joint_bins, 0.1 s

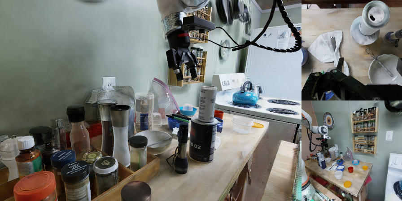R joints 1 -1 25 -117 6 100 24, 405 227 265, -32 -3 -95, 1 100 -4, 87. Camera 110 721 313, 68 -70 -22, -72 -70 2

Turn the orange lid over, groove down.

126 124 125 125 129 123 122 255
